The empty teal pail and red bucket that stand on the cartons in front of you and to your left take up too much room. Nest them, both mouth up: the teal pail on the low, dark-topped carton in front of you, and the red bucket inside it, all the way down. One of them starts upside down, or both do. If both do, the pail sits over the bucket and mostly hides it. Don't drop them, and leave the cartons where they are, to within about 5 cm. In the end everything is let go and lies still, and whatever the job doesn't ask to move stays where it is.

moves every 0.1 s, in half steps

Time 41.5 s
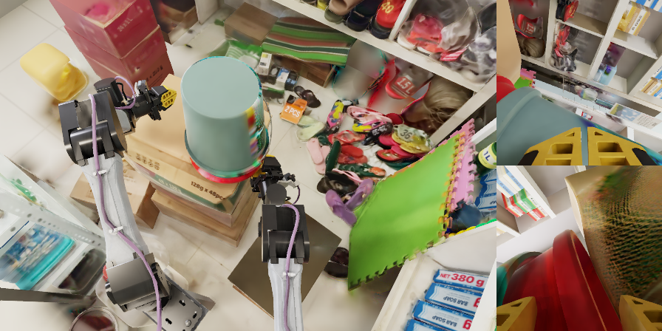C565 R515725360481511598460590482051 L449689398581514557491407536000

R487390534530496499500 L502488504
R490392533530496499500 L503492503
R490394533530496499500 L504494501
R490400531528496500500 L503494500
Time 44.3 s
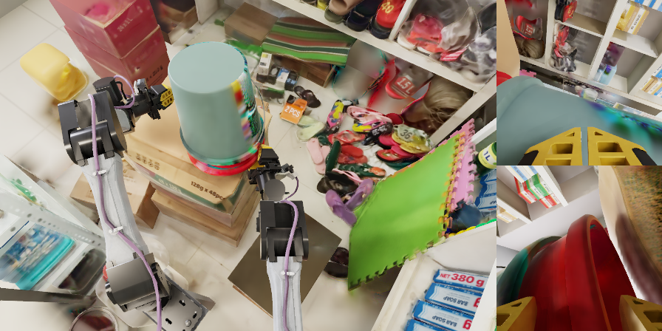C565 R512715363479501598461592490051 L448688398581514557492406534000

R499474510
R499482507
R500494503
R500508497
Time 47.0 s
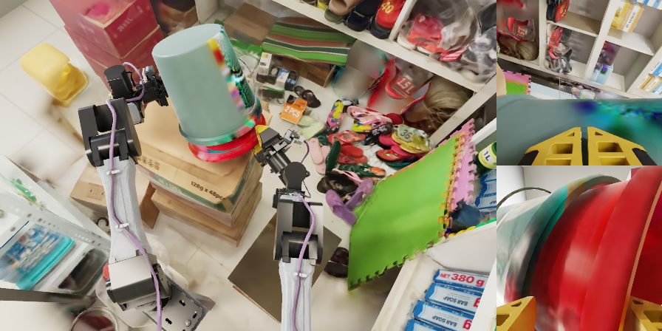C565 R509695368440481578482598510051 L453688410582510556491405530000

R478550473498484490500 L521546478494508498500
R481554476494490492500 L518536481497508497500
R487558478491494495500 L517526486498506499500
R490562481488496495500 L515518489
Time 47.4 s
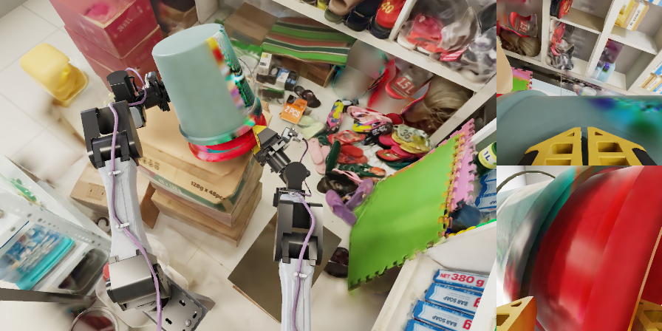C565 R507693367437479574483598513051 L454691408584510554491406532000

R491562482487496497500 L514512493
R492560485487498497500 L512510495
R495558488486498498500 L510510495
R496550492486500501500 L503508497
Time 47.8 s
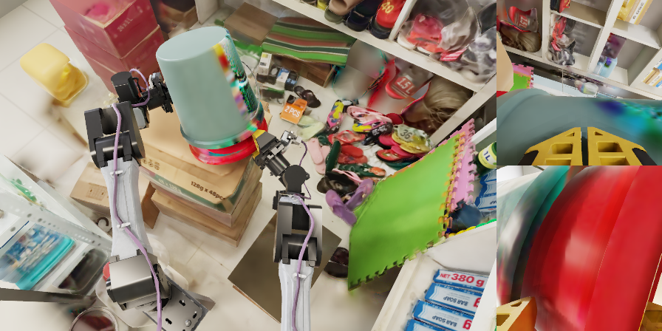C565 R507697365435480574485598513051 L457692407586510551492406532000

R497536495487500502500 L492504501
R496524502487500502500 L482504503497494500500
R496522505487500502500 L481504504497494500500
R496522505487500502500 L481502504497494500500
R496522505487500502500 L482502503497494500500
R495522503489500501500 L486504504497494500500
R496522502489498501500 L486502504
R496520502489498501500 L487502502
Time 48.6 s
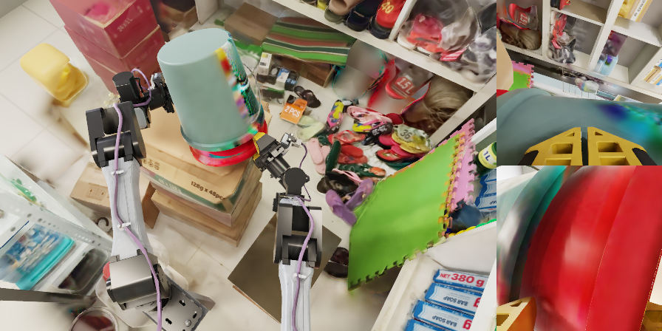C565 R507698364435480574485598514051 L458692407586509550492406532000

R496520502489498501500 L489504504
R496520502489500501500 L492502504
R496520502489500501500 L495500503
R497520503489500501500 L497500503
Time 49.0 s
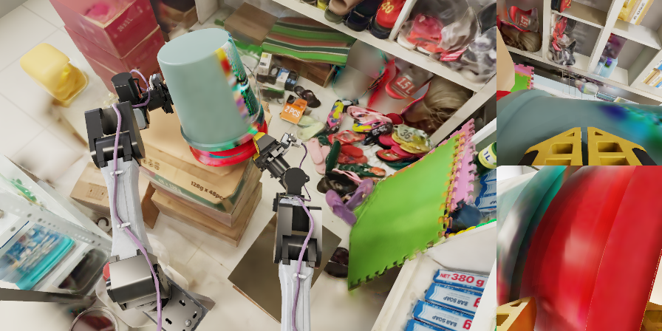C565 R507698364435480574485598514051 L457693407585510551491406532000

R496520502489500501500
R496520502489500501500 L499496504
R496520502489500501500 L500496503
R496520502489498501500 L500496503
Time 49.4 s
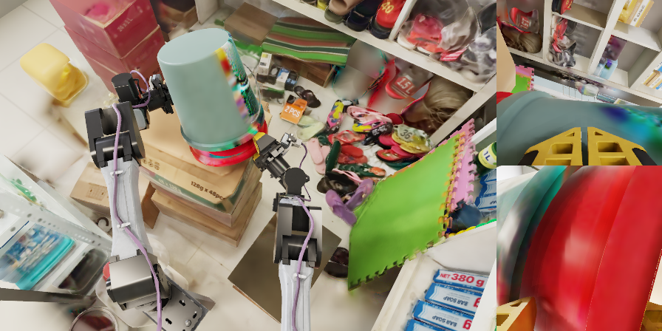C565 R507698364435480574485598514051 L456693407585510552491406533000

R496520502489498501500 L502496501
R482494511490496502460 L492498504497498497500
R469468521492494504460 L483500504495496496500
R461450530494492500460 L476504506494494495500
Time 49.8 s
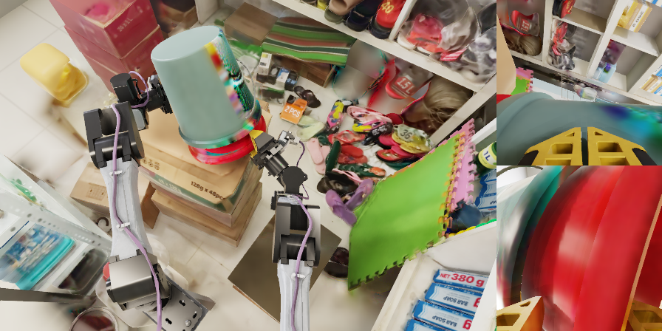C565 R505695365435478573482597513041 L455694407583511554490407534000

R455444535494490498460 L467510498494492492500
R449446538495490496466 L468514494495494490500
R459460536494492495472 L485504493501500493500
R462464539491494495477 L492496485508502496500
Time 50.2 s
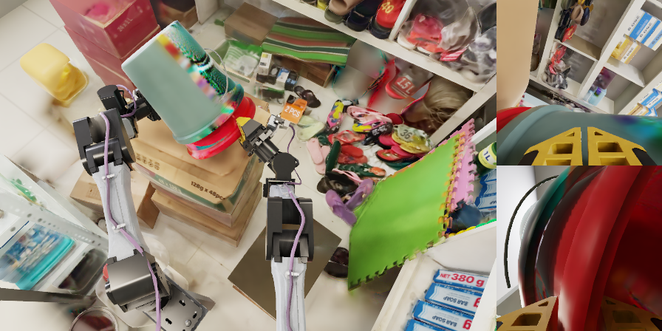C565 R495681369430473566480596519019 L441702406574515566478413544000

R465466541487496497480 L493488478514506499500
R482488534481498497484 L507470482520510501500
R484494531480498499487 L503458471527514502500
R488502529477500499491 L495446462532516506500
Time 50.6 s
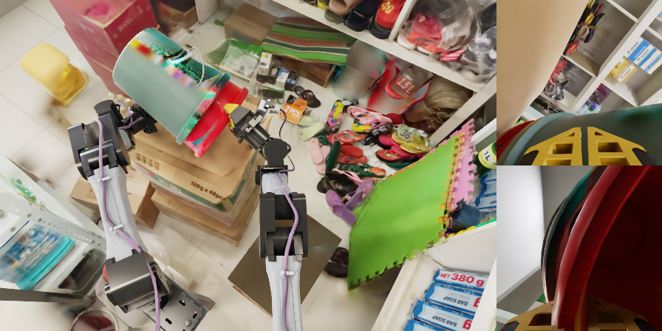C565 R488670373428470563479595522006 L435712400568520571470419551000

R492514528476500498495 L493426465540520508500
R500516521479502498500 L485408461543522511500
R504510517483502499500 L479406453538520508500
R506504515484502500500 L470406446533518507500
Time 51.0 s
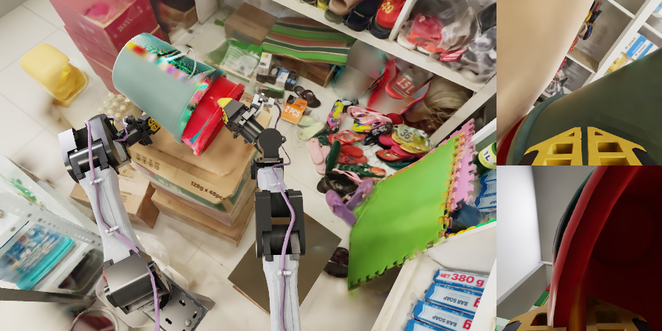C565 R484669375427475563482597517005 L431712391568516571470417547000

R511506512485502503496 L476410467532516509500
R518502510484504500496 L469412466531512510500
R519498508481504497496 L469414456526510509500
R522494508480504496496 L468416444525510508500
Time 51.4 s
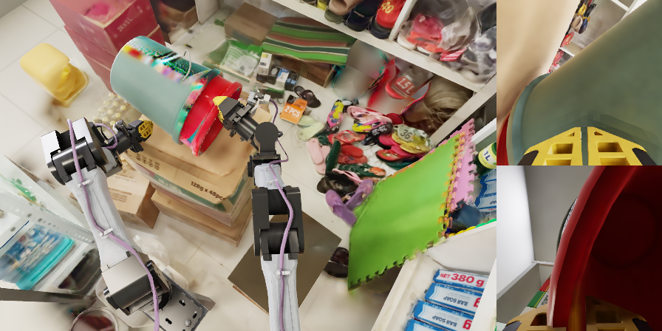C565 R482668376425480563486598514005 L426708382569513572469416544000

R529496509477504491496 L466410447526508509500
R533498507476504488496 L471408457526508509500
R539498507476506488496 L480412465525510511500
R546498508480508493496 L491422479524512512500
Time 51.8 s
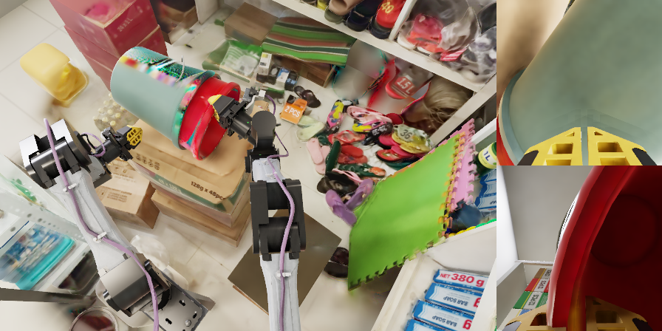C565 R478668376422492562496600508005 L421702374567510573468415541000

R553498508480510493496 L494426485522510511500
R560498509480512493496 L498432487519510508500
R565498510480512493496 L497436485516508506500
R566496512481514494496 L495436488518508507500
